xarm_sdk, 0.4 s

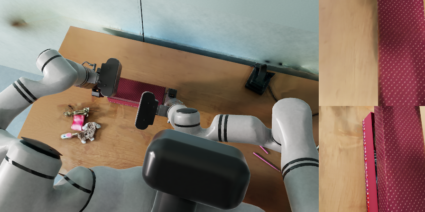R 359 96 69, 49 26 -83, 86 0 51, 29. L 350 297 87, 35 -9 -93, -94 -4 -35, 43. Camera -26 13 1010, 35 10 -93, 27 -96 0
right.set_servo_cartesian([359.2, 95.7, 69.0, 148.4, -13.0, 97.7])
right.set_gripper_position(381)
left.set_servo_cartesian([350.2, 296.9, 86.8, -159.4, -5.4, -89.6])
left.set_gripper_position(569)

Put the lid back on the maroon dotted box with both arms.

right.set_servo_cartesian([351.0, 109.8, 72.0, 148.0, -14.5, 99.2])
right.set_gripper_position(383)
left.set_servo_cartesian([345.1, 286.4, 87.3, -159.4, -6.8, -90.5])
left.set_gripper_position(579)
